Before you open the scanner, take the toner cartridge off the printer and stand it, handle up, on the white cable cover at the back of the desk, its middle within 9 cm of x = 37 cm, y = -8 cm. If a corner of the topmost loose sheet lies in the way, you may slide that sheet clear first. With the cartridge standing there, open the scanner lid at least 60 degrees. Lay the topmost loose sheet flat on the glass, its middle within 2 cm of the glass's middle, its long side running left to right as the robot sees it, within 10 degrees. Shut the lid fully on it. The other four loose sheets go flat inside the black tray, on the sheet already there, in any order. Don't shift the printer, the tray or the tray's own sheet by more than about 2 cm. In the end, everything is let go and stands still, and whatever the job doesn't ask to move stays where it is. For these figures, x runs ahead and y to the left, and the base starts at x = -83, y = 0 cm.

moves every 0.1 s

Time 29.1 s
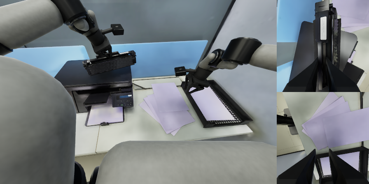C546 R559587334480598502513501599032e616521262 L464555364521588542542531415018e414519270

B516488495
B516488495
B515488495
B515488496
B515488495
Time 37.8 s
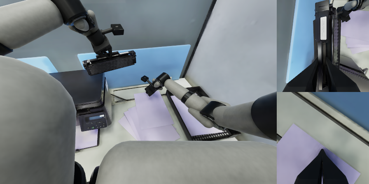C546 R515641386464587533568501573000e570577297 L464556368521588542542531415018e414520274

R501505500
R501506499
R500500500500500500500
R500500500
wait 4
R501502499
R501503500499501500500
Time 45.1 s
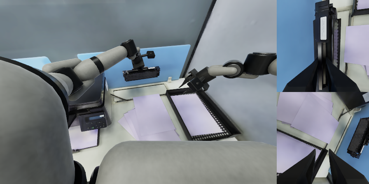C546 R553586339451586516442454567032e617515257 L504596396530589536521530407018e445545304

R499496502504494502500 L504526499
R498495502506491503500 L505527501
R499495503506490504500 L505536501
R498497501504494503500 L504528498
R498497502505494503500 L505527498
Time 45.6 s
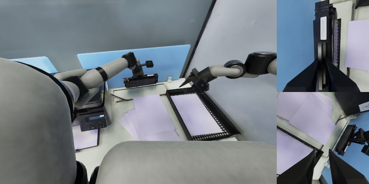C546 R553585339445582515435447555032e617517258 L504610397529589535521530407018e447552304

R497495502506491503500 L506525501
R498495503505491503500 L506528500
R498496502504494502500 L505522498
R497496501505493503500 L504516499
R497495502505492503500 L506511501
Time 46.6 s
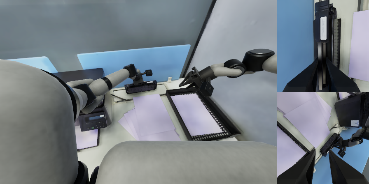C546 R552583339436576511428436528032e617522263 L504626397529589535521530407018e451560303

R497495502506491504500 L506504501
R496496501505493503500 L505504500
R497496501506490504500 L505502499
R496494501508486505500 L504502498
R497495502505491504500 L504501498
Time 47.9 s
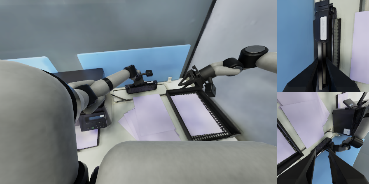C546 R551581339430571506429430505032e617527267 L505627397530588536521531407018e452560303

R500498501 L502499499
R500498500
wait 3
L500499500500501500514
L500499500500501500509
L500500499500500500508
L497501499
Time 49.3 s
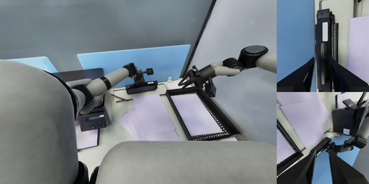C546 R550581339430571506429430505032e617527267 L506621396532587536520531407038e448559302

L484468487497498501500
L484468485496498500500
L489477489
L488477489496498500500
L487473485492496499500
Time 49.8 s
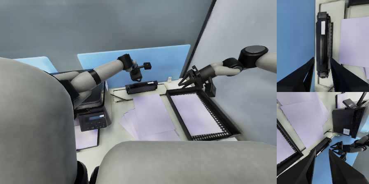C546 R550581339430571506429430505032e617527267 L501609389532589531523525406039e440552300

L486466484492496498500
L490473491495497499500
L489475490494496499500
L489472485492496498500
L486465484492496498500
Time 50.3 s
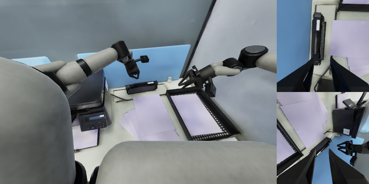C546 R550581339430571506429430505032e617527267 L496596381533592521529511405039e435543298

L489471492496497499500
L490473490495497499500
L490471485492496498500
L487466484491495498500
L490471491496497499500
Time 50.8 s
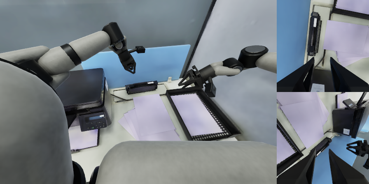C546 R550581339430571506429430505032e617527267 L491582375534593513535501406039e432534296

L490474488495497499500
L488473483493496498500
L484468482492495498500
L489475491496496499500
L486480489497496499500
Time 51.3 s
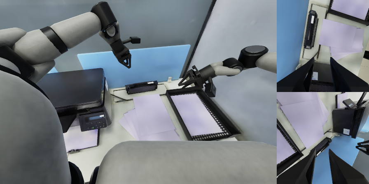C546 R550581339430571506429430505032e617527267 L486571369536593507540491409039e428525292

L481481481495495498500
L476478479495494498500
L472480481497494499500
L472484478498495500500e484480474
L469489477497494500500e484480471
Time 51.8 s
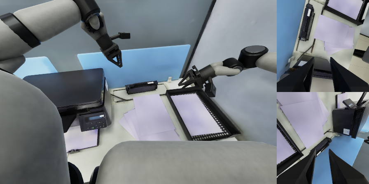C546 R550581339430571506429430505032e617527267 L475563358538592503547483414039e421519283

R498498500 L466490479499493501500
R496498500 L466494478500493500500
R495498500 L466495479500493500500
R496498500 L474500485499495501500
R485495499 L476499484499496501500
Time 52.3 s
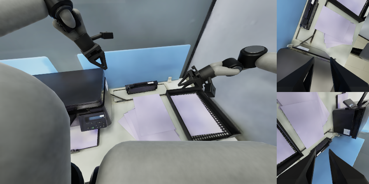C546 R550582339431572506429430506032e617527267 L460561349537593506556483419039e415512268

R474492498 L474497481500496500500
R467490496 L466496479500493500500
R477492498 L473497485500494501500
R475494498500500505500 L476497484500495501500
R469496497500500508500 L474497481500496500500
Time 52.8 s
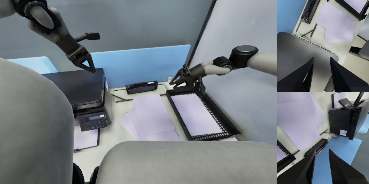C546 R537579339428569507431428505032e616528269 L449559341537593509561484422039e413506256

R462495494499498509500 L466496478500494500500
R473498494499499506500 L474498483499495500500
R474498496500499508500 L477498483499495500495
R469499495500499512500 L475498480500495500500
R465502495500499513500 L469497475499494501500
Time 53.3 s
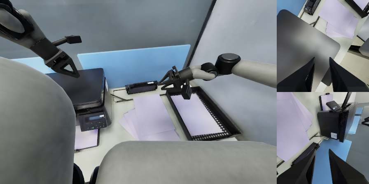C546 R524578337419559506441419504032e615534272 L437559333536593511567483427034e415500243

R474500495500499509500 L477494483500496501500
R474499495500499509500 L480496482500496501500
R470499496500499511500 L476498477500495501500
R463500493499499514500 L471497473499494502500
R474500494499499510500 L479495481500496501500
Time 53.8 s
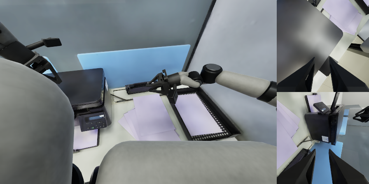C546 R510579335410543505457410502032e613545276 L424558323533594514573485433034e420495232

R474500494500499509500 L481497481500497502500
R470499496501499511500 L476499476499497503500
R463498494500499514500 L472499470499495504500
R474499495499499510500e487530504 L481498479500496503500
R475499496499499509500e486530503 L482498479500497504500
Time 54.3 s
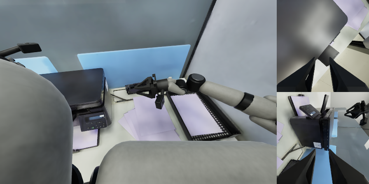C546 R495579332403525502475403501032e607560279 L413558312527595516577488438034e425491222

R471499496500499511500 L479499475499498505500
R465499494500499513500 L475501468498496505500
R475499496500500510500 L482499477499497503500
R475499496499500508500 L483499478500497503500
R470499497500500508500 L479500474500497504500
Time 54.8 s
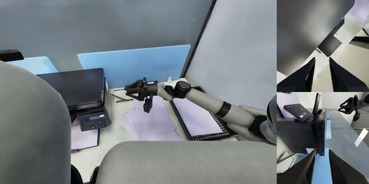C546 R482580330400509502491400500032e598573281 L404559301520597515580493441034e430490215

R465499495500499509500 L475500470499496505500
R473498495499499507500 L481498478499497504500
R478497497499500504500 L484498481500497503500
R480497497 L486499482500498503500
R481499497 L485499482500497503500
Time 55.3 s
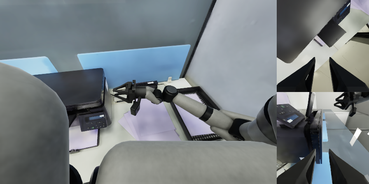C546 R470579328400501501499400500032e589581282 L396560291514598515583497444034e435489210

R484500497 L487498486500498503500
R487501499 L490499488e507495498
R490500498 L491498491500498501500e506495499
R491500499 L491499491499497502500
R492500499 L493500493
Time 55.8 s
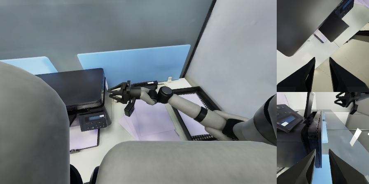C546 R465579327400500501500400500032e585583283 L392560287511598515584499445034e438488208

R491501499 L493500492
R492501499 L493499492
R494501499 L494500492499498501500
R497500500 L496500495
R498501501 L498500497
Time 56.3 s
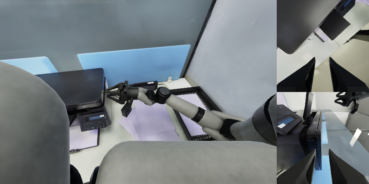C546 R462579327400500501500400500032e583584284 L391559285510598516584500446034e439488208

R499501501 L498500498
L498500497
L498500498
L499500498
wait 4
R497500499
R494500499500500501500
R494499498
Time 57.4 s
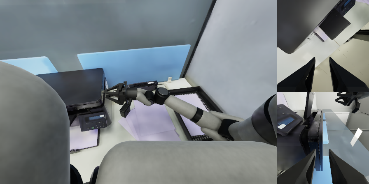C546 R461580326400501501499400500032e582584284 L391560285509598515584500446034e439488208

R494498499
R494498499
R494499499
R494499498
R494499499
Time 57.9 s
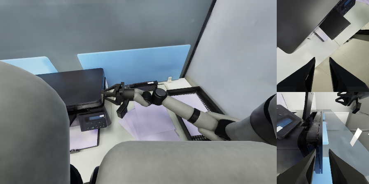C546 R458580326400500501500400500032e580585284 L391560285509598515584500446034e439488208

R495499499
R494499499
R500500500
R500500500
R501500500
R502500500
R503499500
R503498500
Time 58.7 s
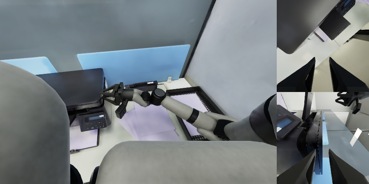C546 R457580325400500501500400500032e579586284 L391560285509598515584500446034e439488208

R503499500
R502498500
R501498500
R500498500
R498498500
R496498500
R496499499
R496496499
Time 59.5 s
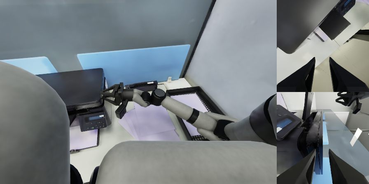C546 R457580325400500501500400500032e580586284 L391560285509598515584500446034e439488208

R497494499
R498491499
R499489500
R500488500
R501485500
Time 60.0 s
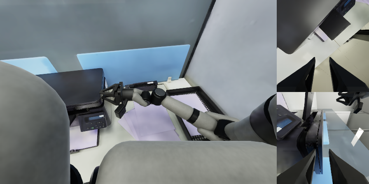C546 R457579325400502502498400501032e580585284 L391560285509598515584500446034e439488208

R501484500
R499485499
R498484499
R497481499
R494481498
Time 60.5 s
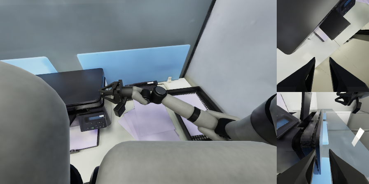C546 R456577325400503502497400501033e580584285 L391560285509598515584500446034e439488208

R490484498
R491485498500499503500
R495488498500499503500
R497490498
R496490498
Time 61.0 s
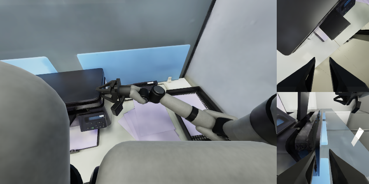C546 R454575325400502502498400501033e578585286 L391560285509598515584500446034e439488208

R496490498
R500500500500500500500
R500500500
hold
R500497499
R500498499
hold
R500498500
R500497500
R500497500
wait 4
R496490502495500501500
R492481503489500502500
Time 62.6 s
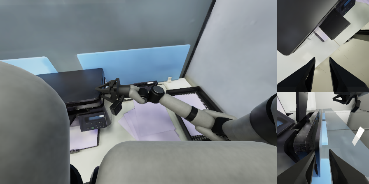C546 R453574326400502502498400507033e578585286 L391560285509598515584500446034e439488208

R492472505484501502500
R495466505482502503500
R496460507481502503500
R496457511481501503500
R495455515481501503500
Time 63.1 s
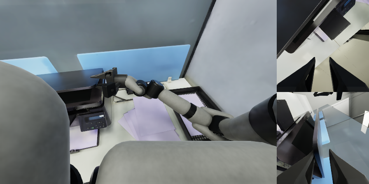C546 R451561330400502504500408540033e574584288 L391560285509598515584500446034e439488208

R495455518481502503500
R495458520482502502500
R495460522482502502500
R495462525481502503500
R494464527481502503500
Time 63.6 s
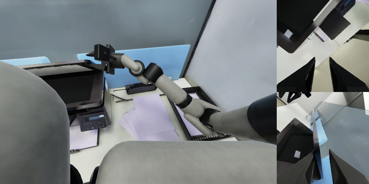C546 R448544341400501508505427568033e566582294 L391560285509598515584500446034e439488208

R493467528481501503500
R493469530481501503500
R493473530481501503500
R492476531482501503500
R495483520488501502500
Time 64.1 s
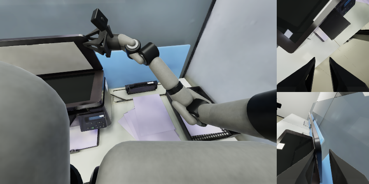C546 R445533357401500511510453588033e554576301 L391560285509598515584500446034e439488208

R495486520488501502500
R493486526484501502500
R495487522488501502500
R495489522488500502500
R493490528484500503500
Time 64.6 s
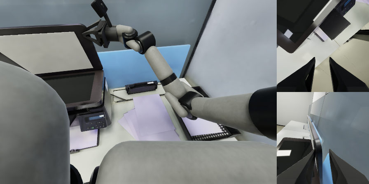C546 R443528369401500513513474596033e546570304 L391560285509598515584500446034e439488208

R495492524488501502500
R496494521489501502500
R496494527485500503500
R512495525488501502500
R528496513495500501500
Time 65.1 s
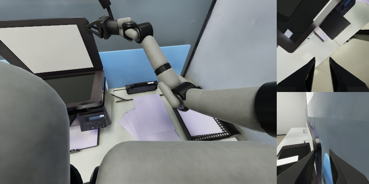C546 R444525381401500515515494599033e539563307 L391560285509598515584500446034e439488208

R524497505
R526499506
R529494502500499500500
R531490502
R537482506501499500506
